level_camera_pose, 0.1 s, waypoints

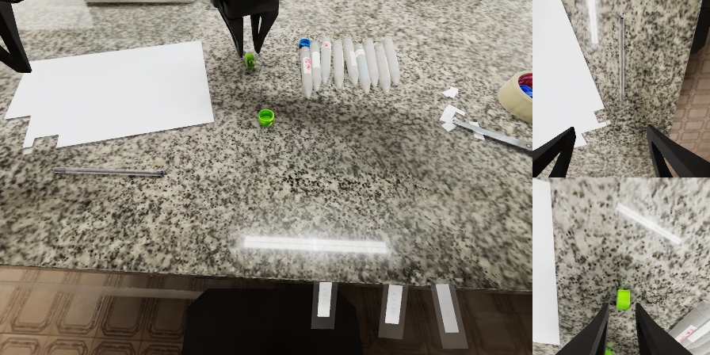R -28 223 371, 0 100 0, 91 0 41, 26. L -237 139 170, 0 100 1, -4 1 -100, 69. Base. Camera 258, 0 87 50, 100 -1 0
R493556343500600500591500541026 L441535292500600501496501400069 B500500500

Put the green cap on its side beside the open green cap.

R493559343500600499591501541025 L441535292500600501496501400070
